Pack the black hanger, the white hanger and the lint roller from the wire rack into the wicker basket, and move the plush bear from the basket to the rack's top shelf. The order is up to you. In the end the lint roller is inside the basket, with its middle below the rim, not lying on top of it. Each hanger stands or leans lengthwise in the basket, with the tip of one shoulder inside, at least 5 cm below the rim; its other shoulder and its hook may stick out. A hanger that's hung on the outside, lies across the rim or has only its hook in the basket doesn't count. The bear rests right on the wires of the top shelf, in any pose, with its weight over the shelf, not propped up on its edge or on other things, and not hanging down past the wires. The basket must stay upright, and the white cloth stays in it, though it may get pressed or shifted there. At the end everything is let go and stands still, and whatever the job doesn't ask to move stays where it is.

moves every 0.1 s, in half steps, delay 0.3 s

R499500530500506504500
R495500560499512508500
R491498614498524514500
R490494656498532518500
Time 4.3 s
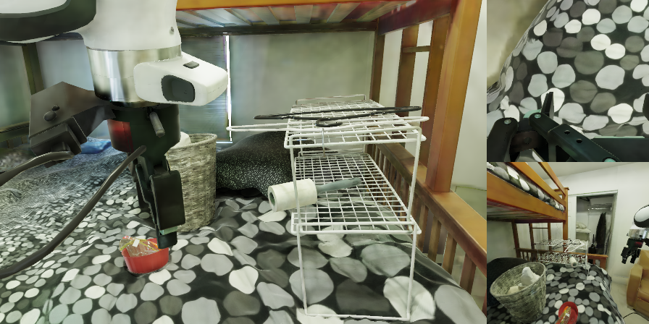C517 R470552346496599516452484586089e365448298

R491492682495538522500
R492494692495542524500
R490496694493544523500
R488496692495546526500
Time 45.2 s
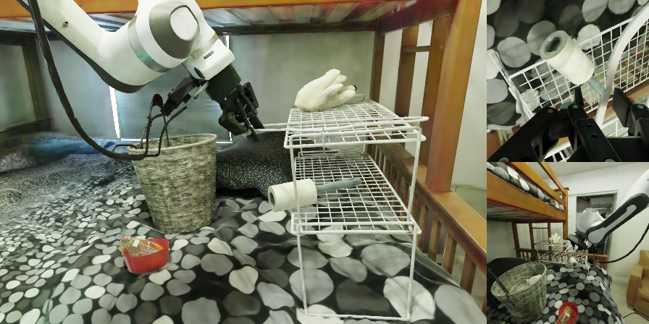C517 R505541432551582524532455584036e399450335

R504498498
R504498498504500500464
R504500498502500500464
R504502498502500500467
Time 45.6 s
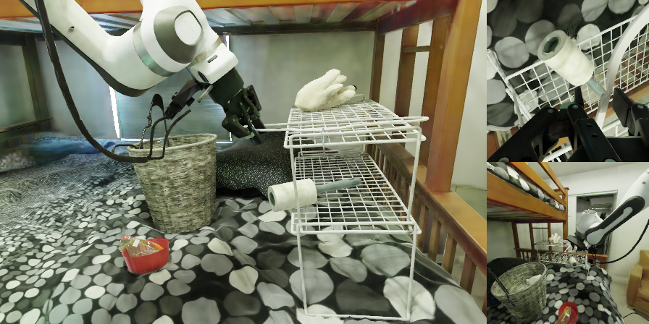C517 R506543434552582524532455584036e400451337

R502504498502500502477
R500502500502500502487
R498502500500500500489
R498488500500500500489
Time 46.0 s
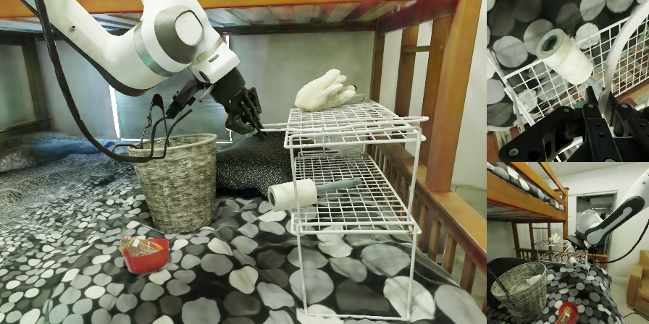C517 R507542433552582525532455583012e400451337

R496472500500500500489
R492458501
R488446501
R480446498
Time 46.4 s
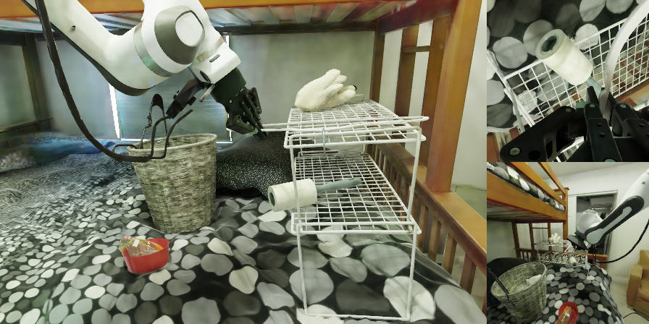C517 R507542434551582525532454583011e400451337

R474448495
R470456495
R470464495
R472474495
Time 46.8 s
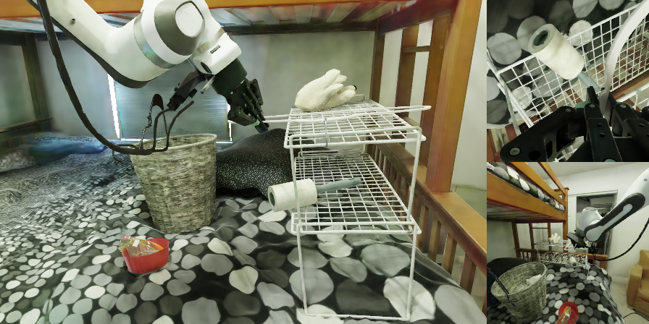C517 R508537435552581526531453582011e400451336

R477482493
R481486494
R483488492
R483488492
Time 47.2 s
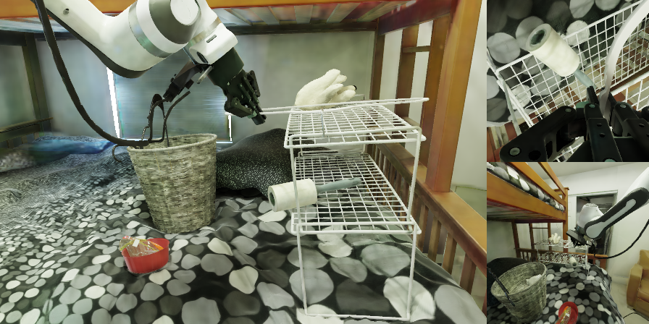C517 R507533435552581527531453582011e399450334

R483488492
R485488494
R488490497
R494496497
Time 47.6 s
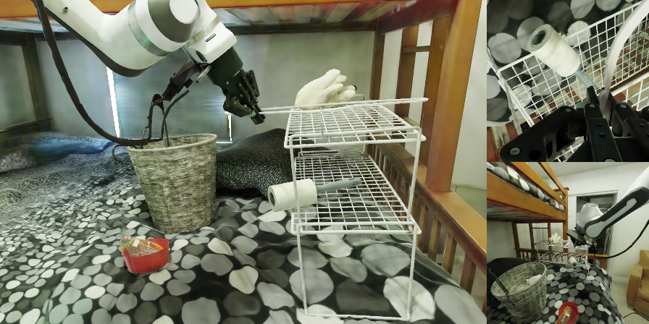C517 R506533435552582526532453583011e399449333

hold
R500504498
R500506498
R500506498
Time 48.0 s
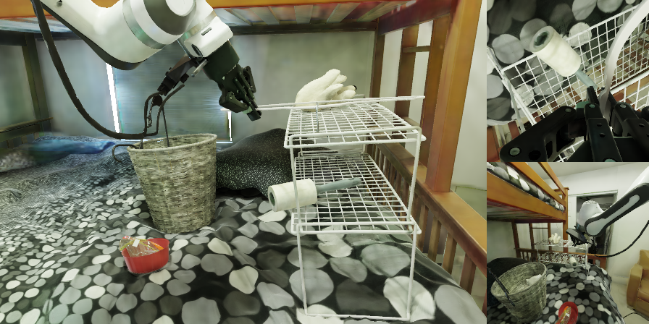C517 R504531434551582525532454583011e398449332

R500506498
R502504498
R502504500
hold
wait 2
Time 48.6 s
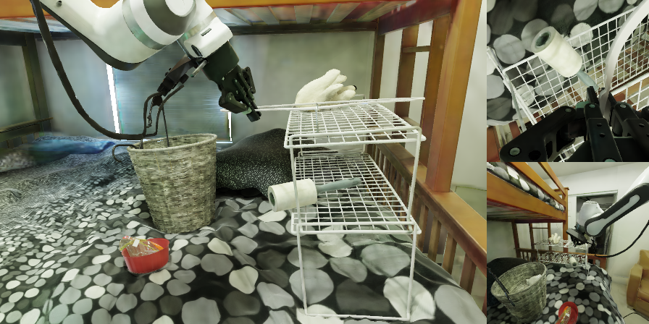C517 R504532434551582525532455583011e398449331

hold
R481480510504500502490
R458460517505498507490
R418430533510496515490
R384404545513494524490
R358388558515490530490
R348384565516488534490
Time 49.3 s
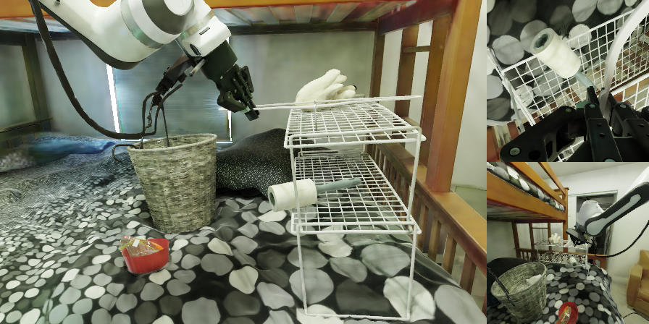C517 R502530435550582526532454583011e397449330

R345392573518484536490
R346402577520484537490
R347412583520482539490
R347420587520482539490
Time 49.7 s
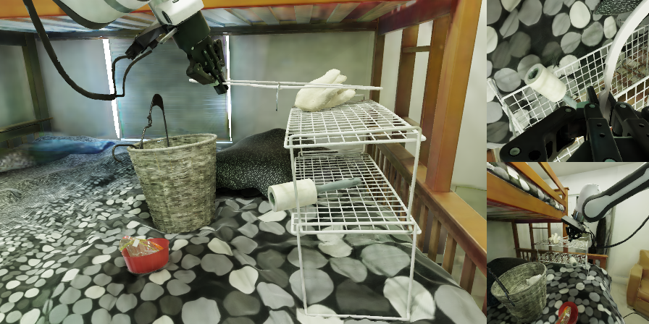C517 R483516444538585535534452581011e392447324

R349426591519480540490
R348432595521480543490
R354442596521478543490
R362450599521478543490
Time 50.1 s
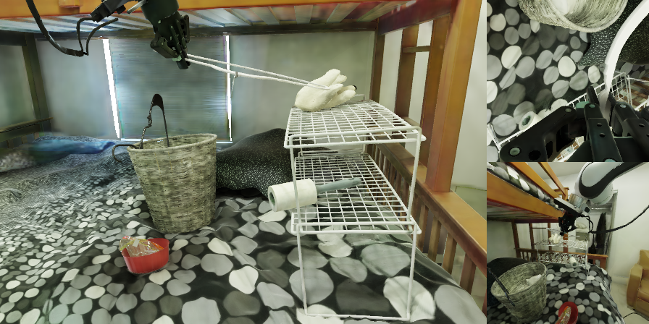C517 R460503456520586547536449578011e390446321

R370462602521478545490
R377470605519478544490
R383480603519480546490
R387486604517480546490
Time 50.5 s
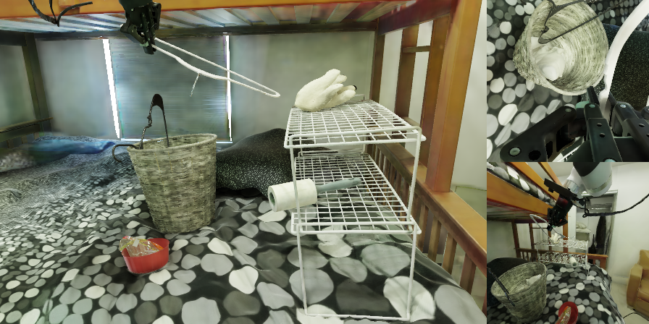C517 R438495468497582557538448576011e389446323

R392494596516484550490
R395500591514486552490
R408510578510492553490
R422518569506496553490
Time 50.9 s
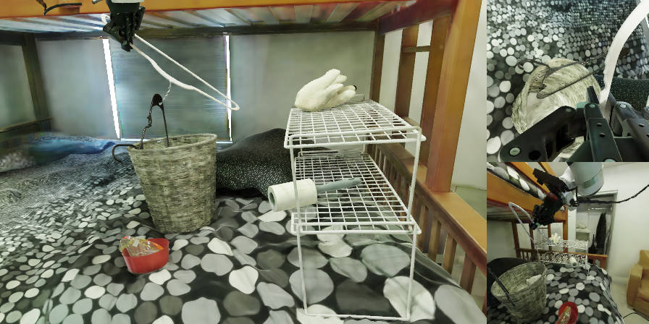C517 R423493479477574563542449575011e389447328

R445526560500502552490
R462530554496506550490
R488538555492512549490
R509544557488518551490
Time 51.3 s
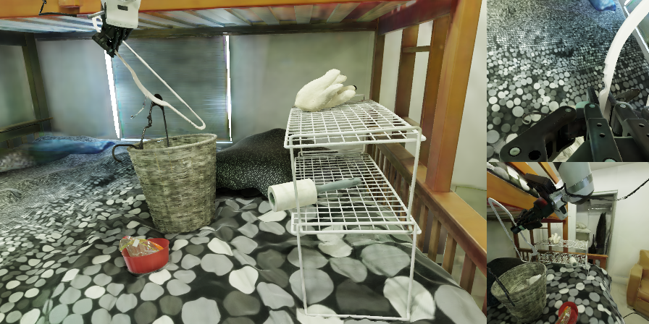C517 R407496489455561565552458575011e390449337

R540558573480526554490
R562570588473532557490
R576578607468538555490
R580582624464540552490
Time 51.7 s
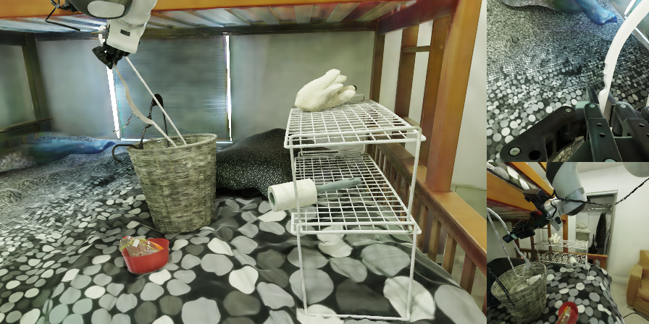C517 R405505495447553566564474573011e391452345

R569580637463538544490
R554576643461536538490
R537566633466532530490
R528562620469526523490
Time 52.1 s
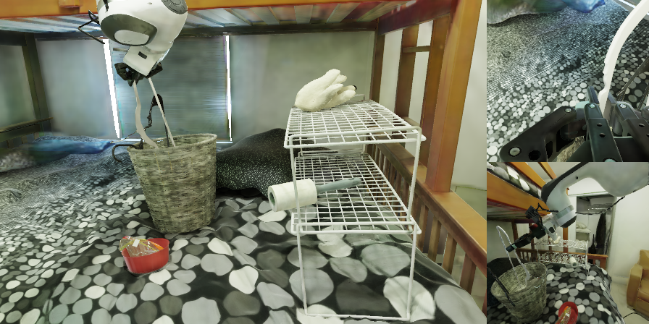C517 R414516504447552567578497563011e395458356

R521554599474522517490
R517546582478518514490
R510536568483514510490
R508530555485512508490
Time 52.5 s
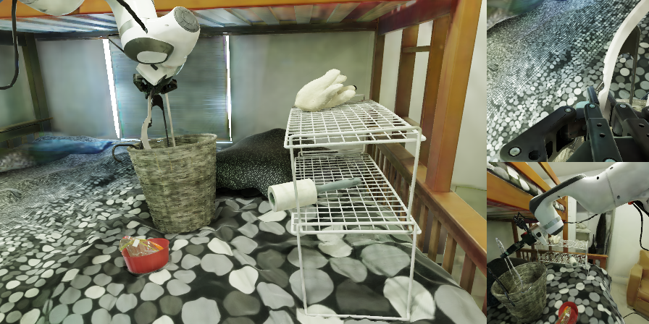C517 R422529521451556567586520546011e399474372

R503524545487510507490
R502522536489508505490
R501516526491506505490
R498512518494504503490
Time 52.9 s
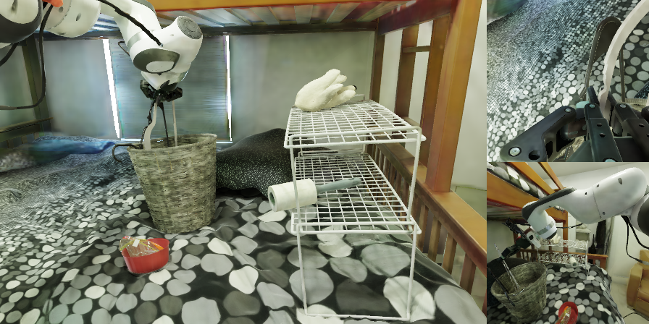C517 R424535529454560566589527538011e401483379

R498508514494502503490
R497504510
R497502508
R495502507
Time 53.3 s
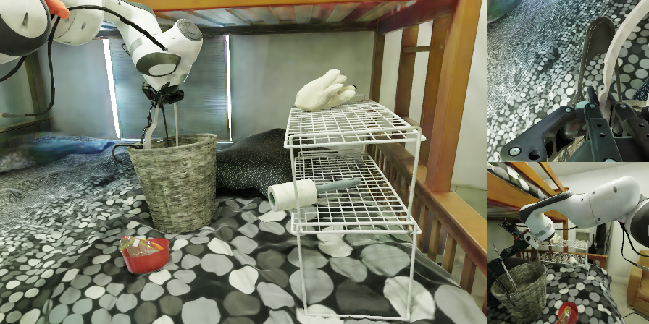C517 R424537532455561566589528535011e402488382

R495502507
R495502506
R496502504
hold
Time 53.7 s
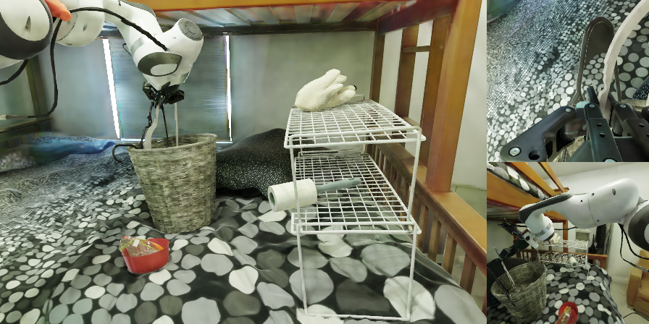C517 R424537532455561565589529535011e402489382

hold
hold
hold
hold
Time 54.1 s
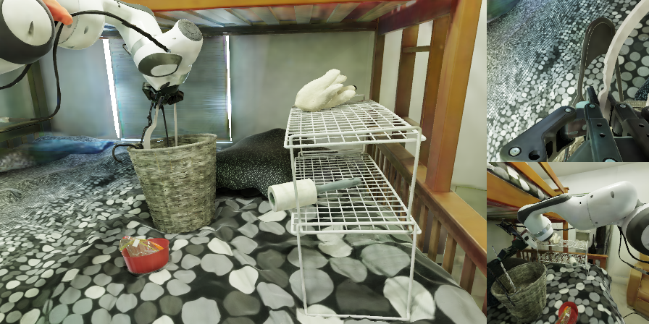C517 R424538533454562564589530534011e402491383

R500496498502500500525
R500496496502500500525
R500496496502500500525
R500496496502500500516
R510488485502500500506
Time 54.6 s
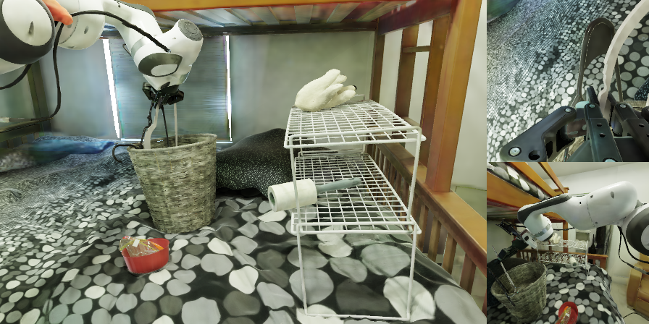C517 R424538533455562564589530534016e402491383

R519480474502500498500
R536474452501496492500
R548472433502494486500
R563482411503488476540
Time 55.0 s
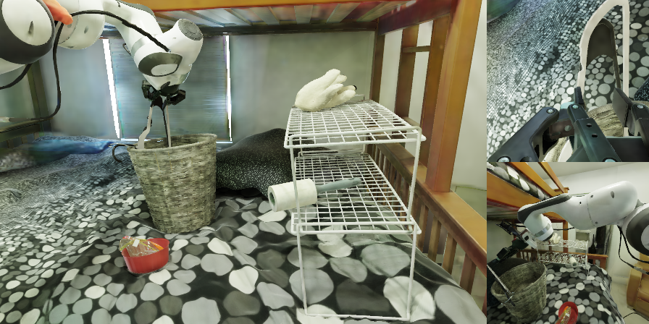C517 R424537533455562564589530534036e402491383

R570492395502484466540
R585512377502478452540
R596526366501474438540
R604538363502472430531
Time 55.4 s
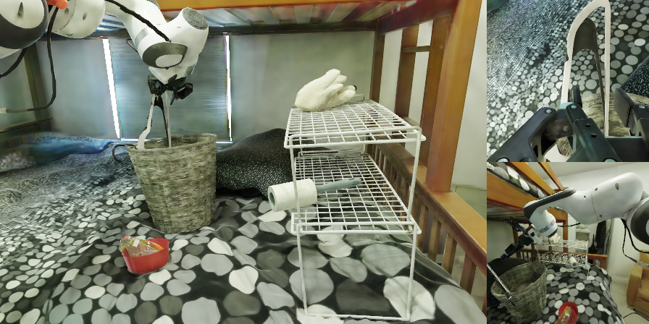C517 R433533527459564565591522536044e403484379

R606544365503468426521
R602548367499466423511
R599550371495466421500
R593554374493464421500
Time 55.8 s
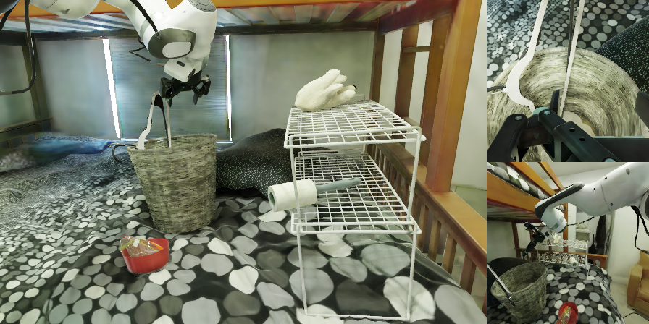C517 R451535511473574562589494546082e402474372

R588556379491464422500
R582564383487462424500
R578572384483464424500
R571578387479464423500
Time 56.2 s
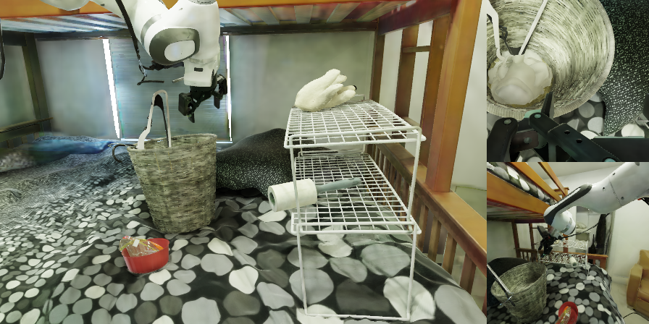C517 R470542494495582557572463559089e401467365

R565582389477464423500
R557580390472464424500
R553576389470464424500
R549566389464464425500
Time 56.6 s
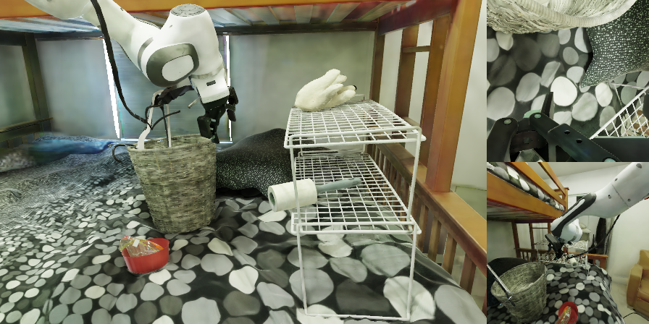C517 R485553479518584551545447572089e400464363

R547560391460464427500
R543548392456466428500
R540540396454468430500
R533526407455472436500
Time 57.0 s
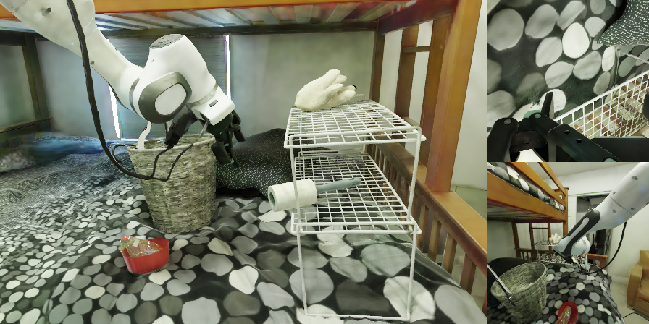C517 R496564463542580543513448584089e397465363

R530516417456474443500
R524506434462478449500
R521500444465480456500
R517496456470482462500
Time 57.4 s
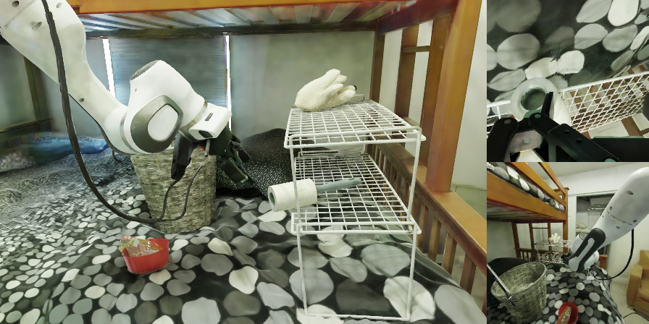C517 R502569448559574533492465593089e390467368

R512494463474484467500
R509494471477486473500
R507492477478488477500
R504492482482488480500
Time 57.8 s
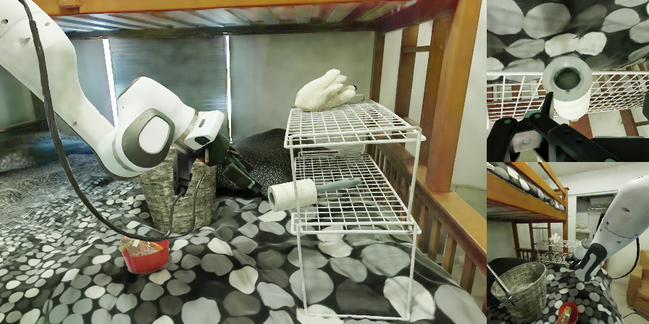C517 R506571438572565526479485597089e380474375

R502492486484488482500
R499494492487490486500
R498494498491492489500
R496494502493492491500
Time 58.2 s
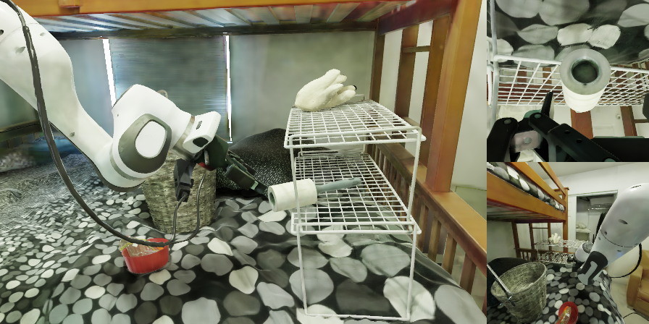C517 R507570434576561523477493597089e376478378

R496494504495492493500
R496494504495492493500
R496496502496494496500
R496498500
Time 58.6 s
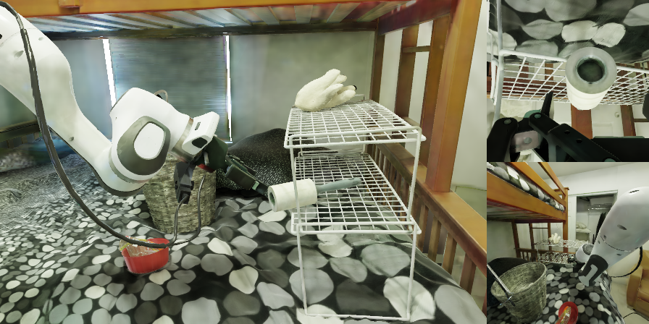C517 R508570433578559522475498597089e375480380

hold
hold
hold
hold
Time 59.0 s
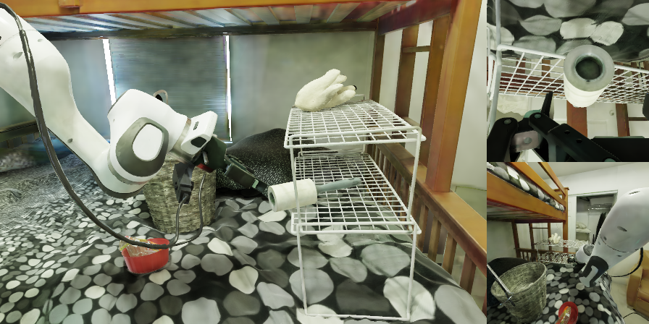C517 R507570433579557523472500596089e374481380

hold
R524512505
R545526509
R563540513
R578550523
R577548529
R573546533
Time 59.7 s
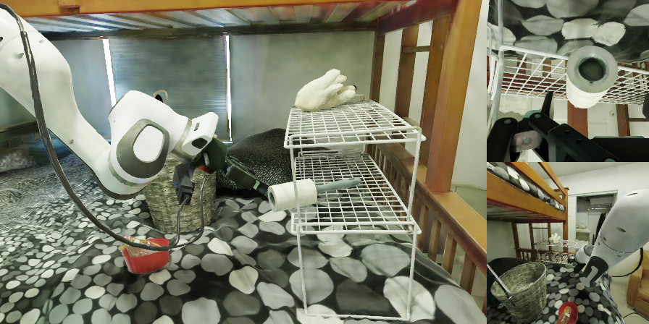C517 R509571432579557522473500596089e376481380

R558540535
R548534534
R539528531
R531524528
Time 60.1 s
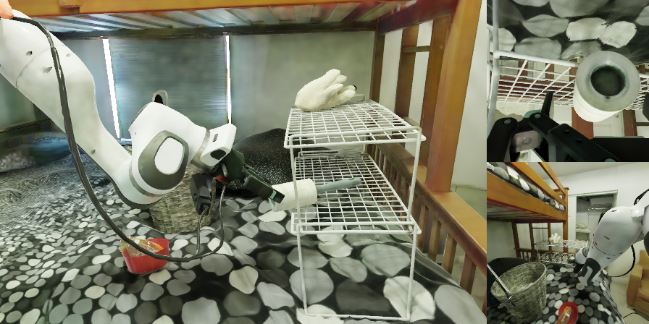C517 R518577433579557521474500596089e384486384

R524520523
R518516520
R514514518
R512512517
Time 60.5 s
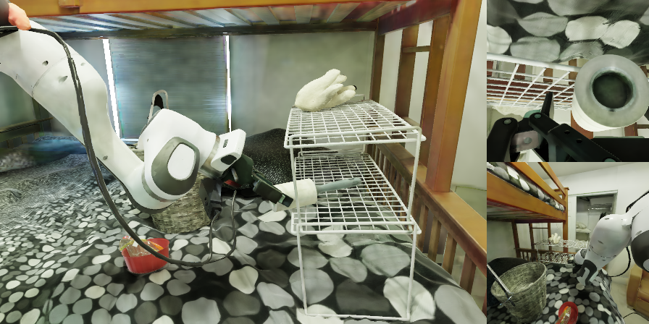C517 R522580435579557521473501596089e388490385

R512512516502496502460
R513512514502498502460
R511508507502498502460
R506504505502500502460
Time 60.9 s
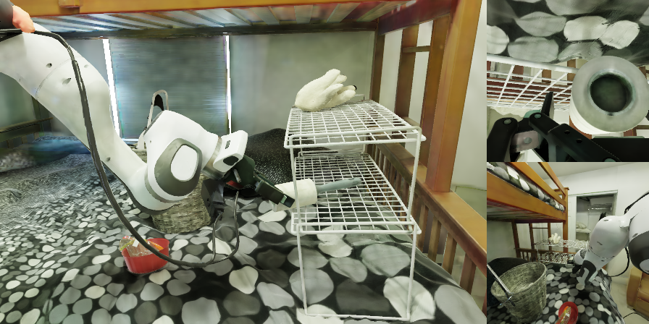C517 R523580436579557522472501596088e389491386

R500502504502500500460
R496502502502500500460
R486486498500500500460
R478470495500500500460
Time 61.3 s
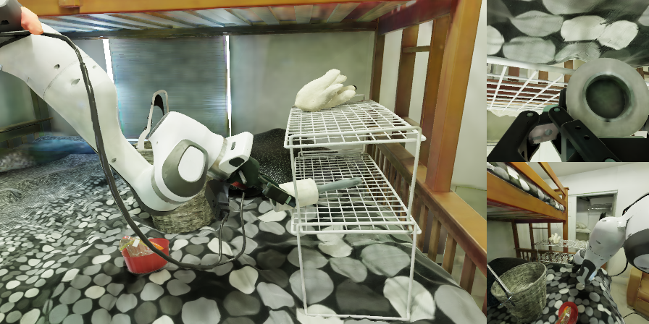C517 R525581437579557523471501596063e392491386

R465460490
R454450483
R447452474
R443460467
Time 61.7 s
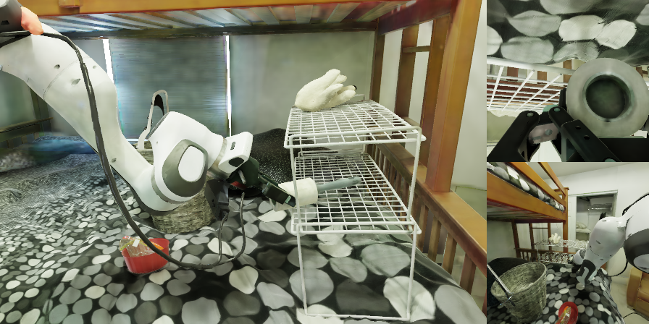C517 R525581438579557524471500596063e392491386

R448468466
R454474464500504504490
R465478468500504504490
R475482469500506504490
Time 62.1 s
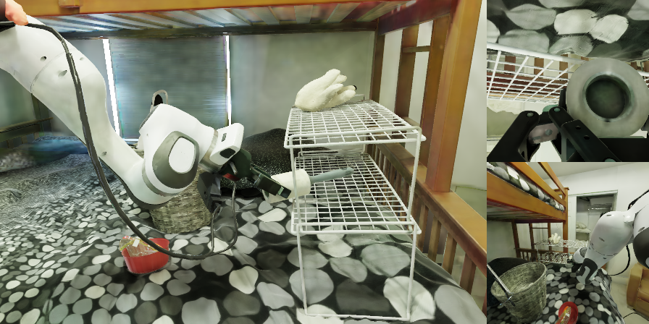C517 R520576439579556525470500595063e387488385

R483484472500506504490
R487484474
R487486476
R487486476
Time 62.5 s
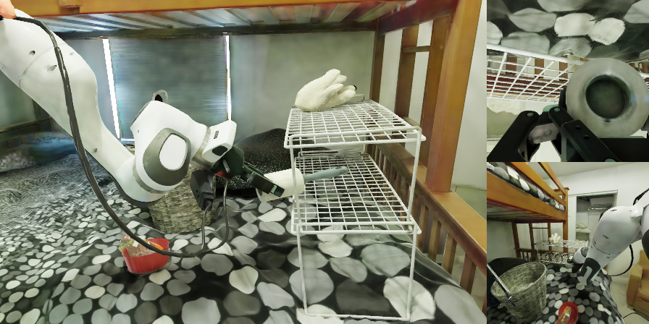C517 R517575438579556525470500595063e384486384

R484488480
R487492486
R491496491
R498498496
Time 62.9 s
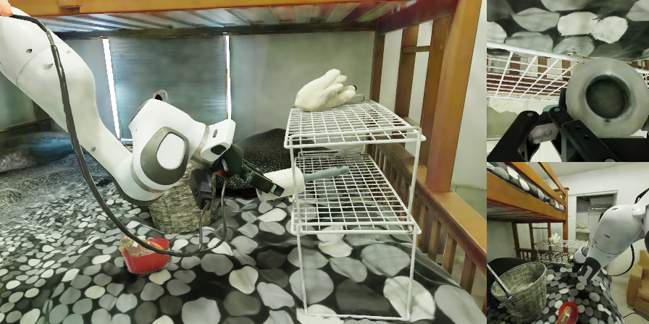C517 R516574436579557524472500596063e383485383

hold
R506500501
R506500503
R506500505
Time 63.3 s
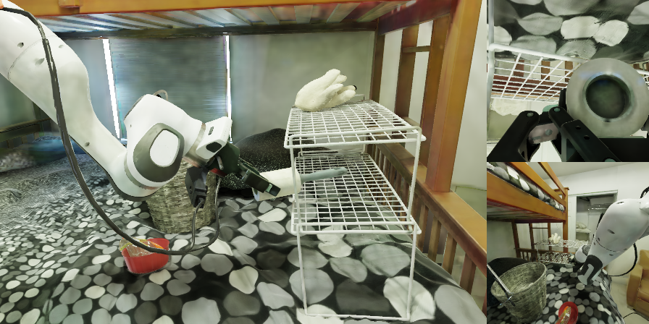C517 R514573434578558523472500596063e381483382

R506500505
R506500505
R506500505
R506500505
R506500505
R506500505
R506500505
R506502505
R504502502
R502504502
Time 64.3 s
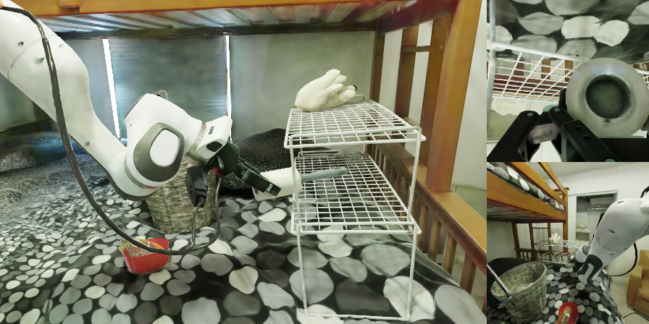C517 R514573434578558523472500596063e382482381

R500506502
R500506502
R500504502
hold
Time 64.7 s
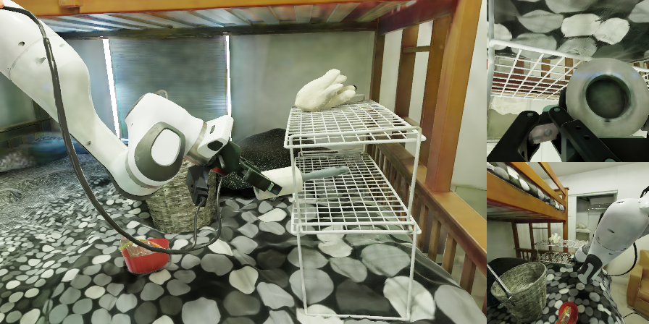C517 R515572434578558523472500596063e382483382

hold
hold
hold
R481490522509500507490
